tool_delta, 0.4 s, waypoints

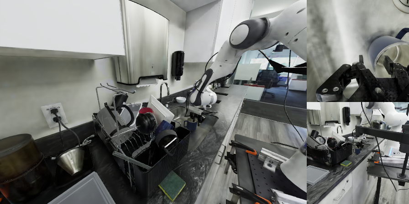R 378 491 773, 0 100 0, -57 0 82, 45. Camera 422, 0 34 94, 100 1 0

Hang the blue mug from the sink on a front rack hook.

R497502500500500498493
